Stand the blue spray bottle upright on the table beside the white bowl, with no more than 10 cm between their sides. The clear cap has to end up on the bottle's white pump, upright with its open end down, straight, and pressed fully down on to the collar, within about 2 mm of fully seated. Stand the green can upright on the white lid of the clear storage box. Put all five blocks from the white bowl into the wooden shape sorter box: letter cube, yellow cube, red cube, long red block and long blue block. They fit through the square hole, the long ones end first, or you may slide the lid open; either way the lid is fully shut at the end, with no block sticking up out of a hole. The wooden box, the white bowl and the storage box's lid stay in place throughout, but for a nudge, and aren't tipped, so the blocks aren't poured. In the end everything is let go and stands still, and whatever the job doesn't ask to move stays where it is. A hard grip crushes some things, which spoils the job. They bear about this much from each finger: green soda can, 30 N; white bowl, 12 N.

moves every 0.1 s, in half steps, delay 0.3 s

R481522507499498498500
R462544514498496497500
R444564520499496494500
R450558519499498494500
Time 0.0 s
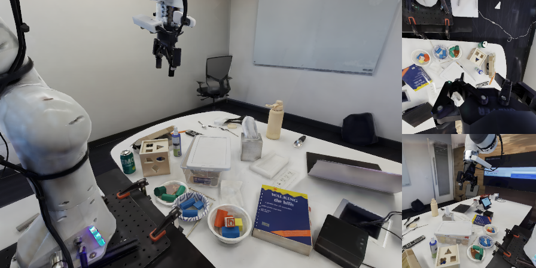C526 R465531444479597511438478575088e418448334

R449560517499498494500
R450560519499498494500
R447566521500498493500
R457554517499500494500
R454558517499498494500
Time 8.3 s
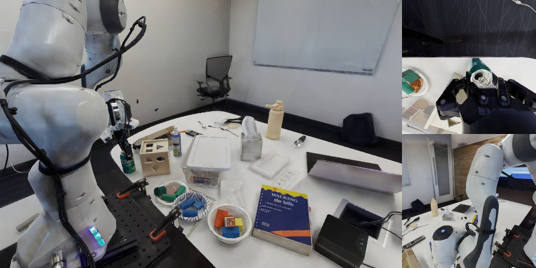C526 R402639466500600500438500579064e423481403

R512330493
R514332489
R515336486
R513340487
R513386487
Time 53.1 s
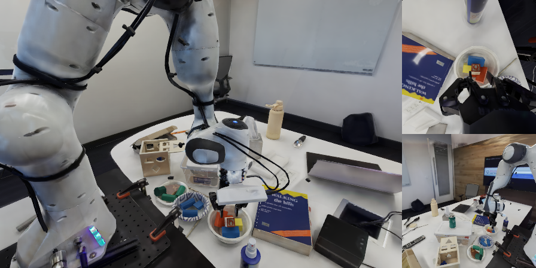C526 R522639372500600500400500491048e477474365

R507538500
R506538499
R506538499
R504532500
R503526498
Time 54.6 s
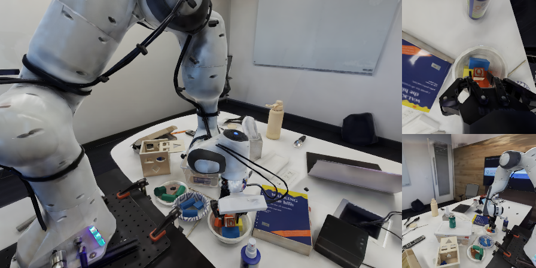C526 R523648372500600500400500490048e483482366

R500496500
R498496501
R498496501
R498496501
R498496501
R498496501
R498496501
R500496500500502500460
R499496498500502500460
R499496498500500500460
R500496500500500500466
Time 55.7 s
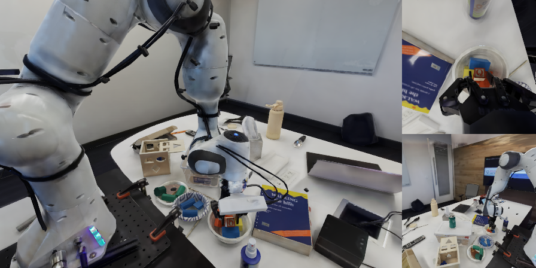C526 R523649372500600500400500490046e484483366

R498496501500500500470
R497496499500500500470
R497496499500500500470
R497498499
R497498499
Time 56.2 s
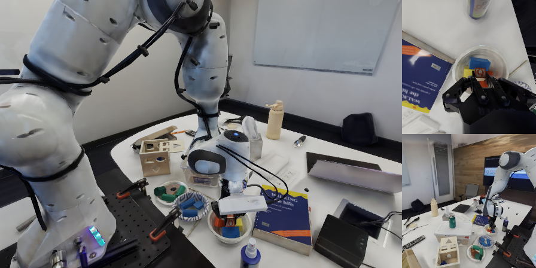C526 R523649372500600500400500490030e483482366

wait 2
R497456499
R497414499
R488372512
R475344525501504502490
R449344555499510503490
R426354574499516503490
R415392580499522503490
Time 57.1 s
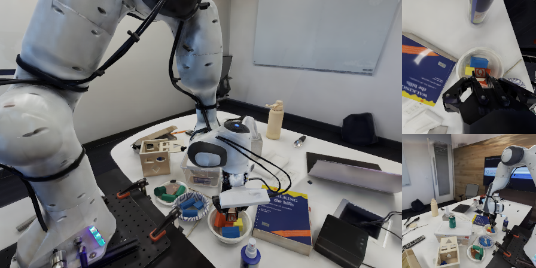C526 R524639372501600500400501491030e477475366

R414426578499524503490
R421452570499526503490
R447472544498520504490
R454482544497520502490
R455488549498524501490
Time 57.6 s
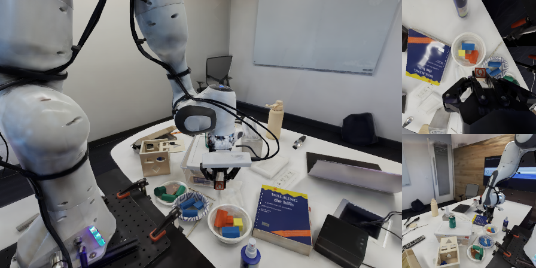C526 R513618387501600501400501501030e454459365

R449492562498526501490
R458494554498520501490
R457494557497522499490
R457494559497524499490
R450492568497528499490
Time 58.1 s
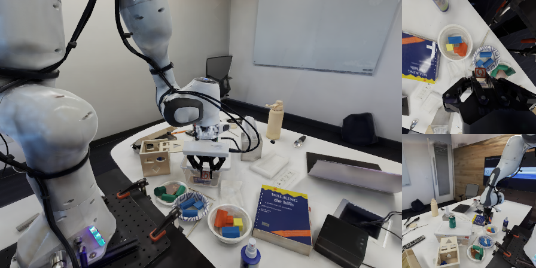C526 R502615397500600501401500515030e447457365

R462492556497522499490
R460494557497522499490
R459494560497524499490
R456494569497528499490
R466494559497522499490
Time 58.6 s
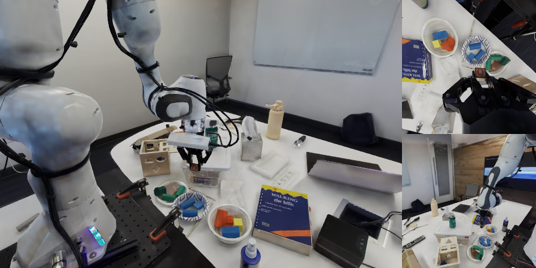C526 R492615408500600501404500529030e442456368

R466494563497522499490
R465496566497524499490
R459496574497528499490
R469498564496522500490
R465500566496524500490
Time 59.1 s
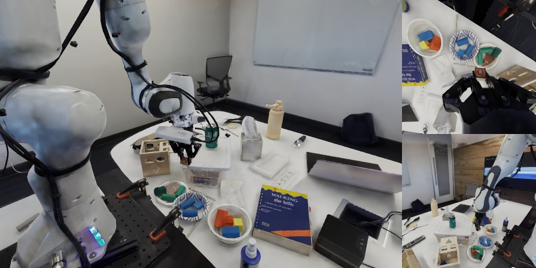C526 R482614418500600501410499543030e437456371

R465504569494526499490
R461506578494528499490
R470510565493522497490
R469512568493522497490
R467512572493524497490
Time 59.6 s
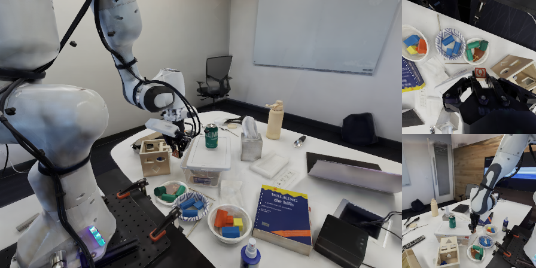C526 R473612430499600503418498557030e433456372

R462512580493528497490
R471512567493522497490
R467514569493522497490
R465514573493524497490
R459512582493528497490
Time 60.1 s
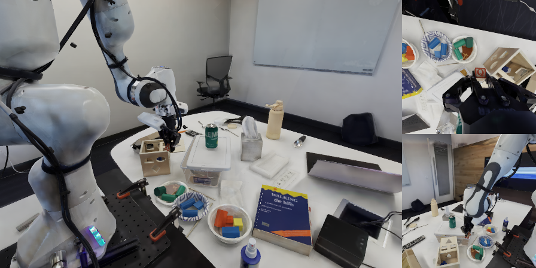C526 R463612441499600503427497569030e428458376

R467512569493522497490
R465514573493522497490
R463516574493524497490
R460514581493526497490
R467516572493522497490
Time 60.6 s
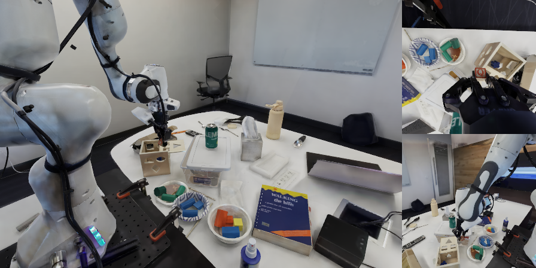C526 R453611452498600503438497578030e424460380

R468516567493520497490
R474516558495518496490
R479516553495516496490
R483516548495514496490
R486516542493512497490
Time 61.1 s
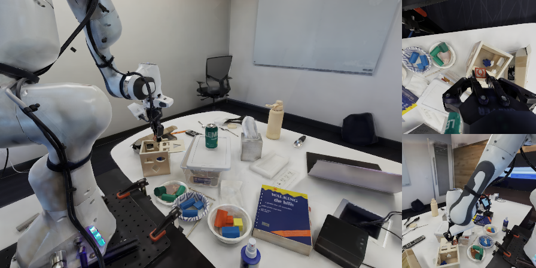C526 R446611462498600502448497585030e420463384

R490514537493510497490
R492514533495510496490
R494514532495508496490
R494514529495508496490
R493514528495508496490
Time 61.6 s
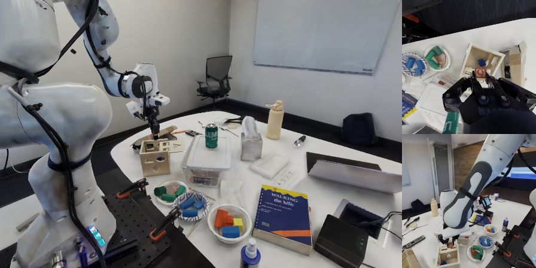C526 R441611469499600502455498589030e417465387

R497514525495506496490
R500514519495504496490
R502514515495504496490
R506514513496502498490
R506512513496502498490
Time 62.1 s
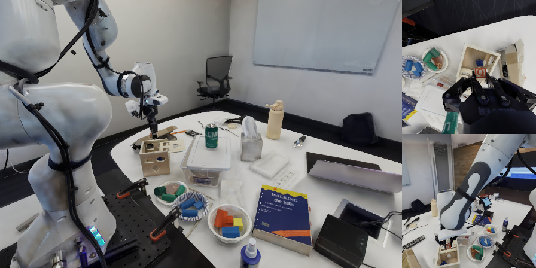C526 R439611472499600502458498591030e416466389

R506512513
R503512512
R501510509
R499508506
hold
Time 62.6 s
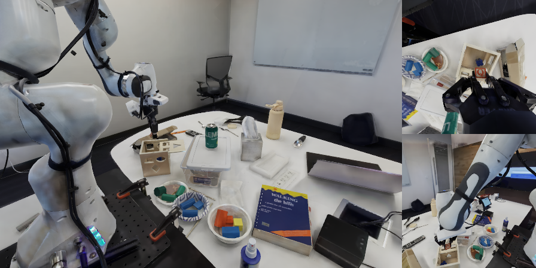C526 R439611472499600501459499591030e415467389

hold
R501496497
R501494497
R499494498
R498496497
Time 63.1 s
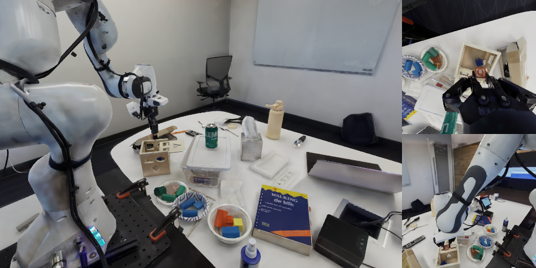C526 R439613474500600500459500591030e414469392

R498496497
R498496497
R498496497
R498496497
R482520490
R466546483
R458560481
R471584487
R489596497
R504600502
R511580507
R515570512
R510560517
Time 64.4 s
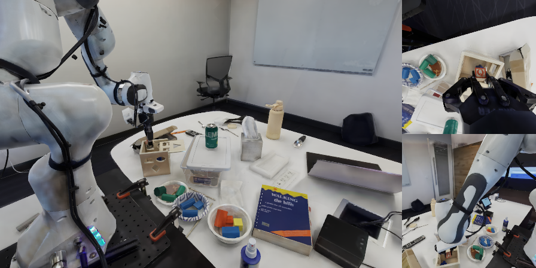C526 R433622470499600499460501592030e412472394

R509554518
R508552516
R507548515
R507544515
R507542515
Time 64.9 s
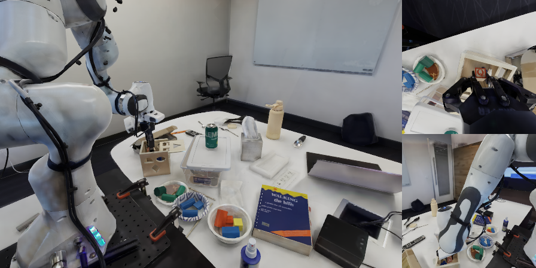C526 R433632469499600498461501592030e412478400

R507540515
R507540515
R507534512
R507530512
R507524512
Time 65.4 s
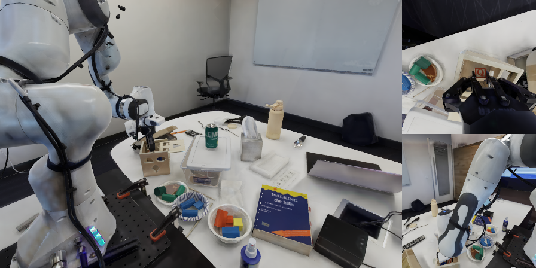C526 R433636470500600498460501592030e413481403

R506520513
R505518511
R505518511
R505518509
R505514504
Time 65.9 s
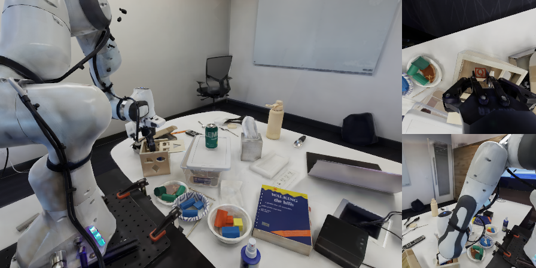C526 R434638470500600499460501592030e413483404

R502508503
hold
hold
R498496501
R499496498
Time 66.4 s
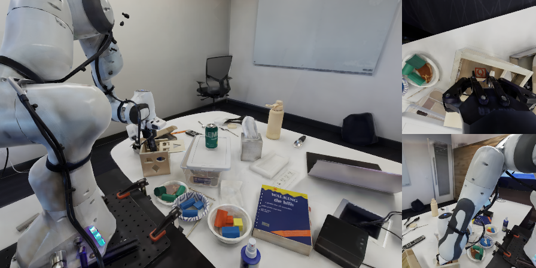C526 R434641471500600500459500591030e414485405

R500496496
R500496496
R500496496
R500496496
R500496496
R500496496
R500496496498500501514
R500496496498500501508
R500496496498500501508
R500496496
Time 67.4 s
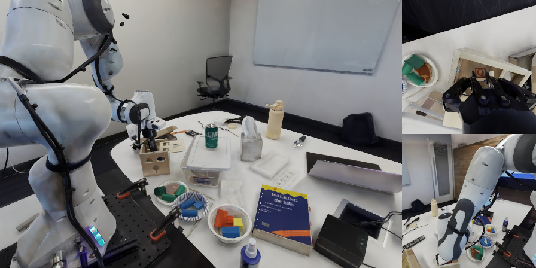C526 R434641472500600500459500591030e414485405

R500496496
R500496496
R500498496
hold
hold
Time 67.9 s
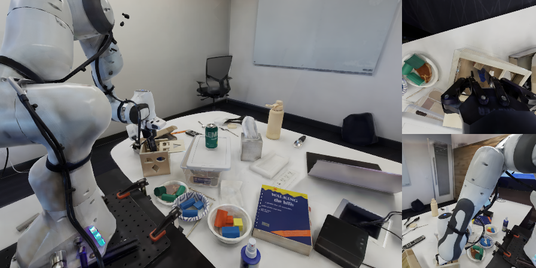C526 R434641472500600500459500591038e414485405

hold
hold
R503452501
R501404502
R500360500
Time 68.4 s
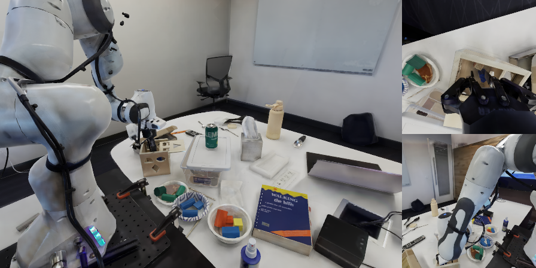C526 R434640471500600500459500591038e414484404

R497334495
R518348461498504497500
R542374430498510497500
R558424411497514495500
R565464404497516495500
